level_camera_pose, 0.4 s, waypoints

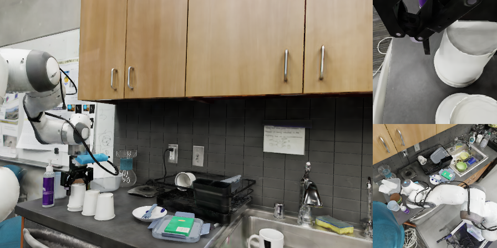R -468 310 1026, -1 100 0, 49 1 87, 80. Camera 381, 0 -1 100, 100 -3 0
R383577506499600500549501587080

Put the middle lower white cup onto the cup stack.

R384570507499600500548501588080
